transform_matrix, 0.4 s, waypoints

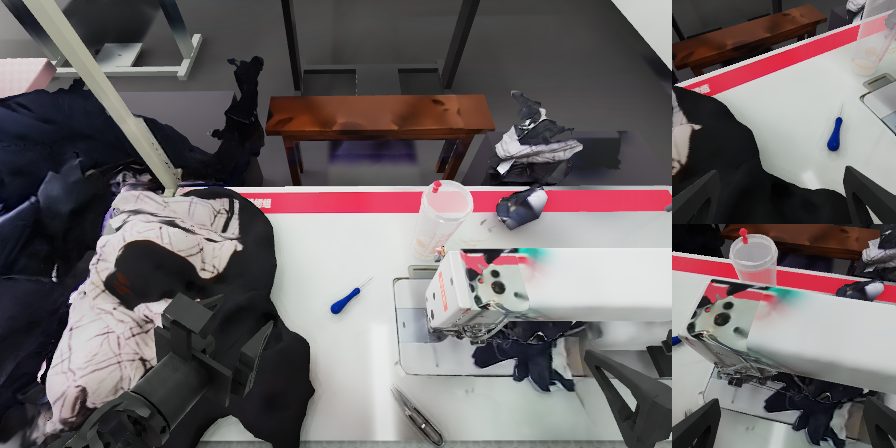R 363 -244 283, 76 18 -62, 22 -98 -1, 89. L 412 184 191, 79 -37 -49, -44 -90 -4, 78. Camera 305 46 621, 51 3 -86, 3 -100 -2
right matrix: 0.610 0.220 0.761 0.363 0.133 -0.975 0.176 -0.244 0.781 -0.006 -0.624 0.283; gripper: 0.089
left matrix: 0.424 -0.444 0.789 0.412 -0.245 -0.895 -0.372 0.184 0.872 -0.036 -0.489 0.191; gripper: 0.078

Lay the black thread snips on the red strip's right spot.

right matrix: 0.612 0.275 0.742 0.360 0.175 -0.962 0.212 -0.245 0.771 0.000 -0.636 0.292
left matrix: 0.359 -0.740 0.568 0.396 -0.430 -0.672 -0.603 0.133 0.828 -0.028 -0.560 0.181; gripper: 0.069
